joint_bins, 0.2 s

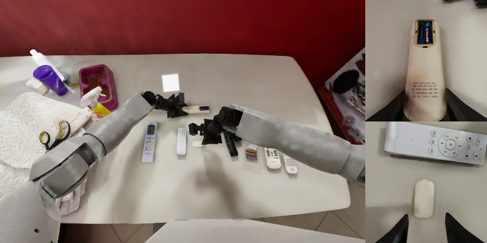R joints -37 -41 75 97 -2 -38 49, 438 -32 55, -5 37 -93, 100 8 -2, 41. L joints 36 28 -61 -55 19 -10 51, 610 43 12, 7 -82 -57, -100 -5 -5, 44. Torso joints -178. Base. Head 0 64. Camera 161 58 811, 43 0 -90, 0 -100 0

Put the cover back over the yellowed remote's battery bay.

132 130 127 126 125 124 125 120 128 128 128 128 128 128 128 0 128 128 128 128 128 128
